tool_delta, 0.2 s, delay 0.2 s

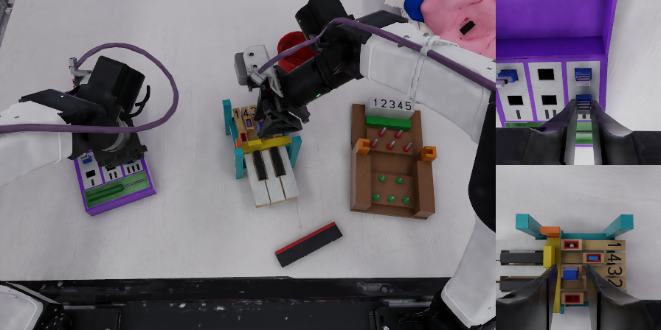R 27 591 334, -78 61 -18, -22 0 98, 29. L -213 646 299, -16 90 41, 93 0 37, 13. Camera 699, 1 92 40, 100 -1 0

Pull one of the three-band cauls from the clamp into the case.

R500500500500500500499 L502499500500500499514
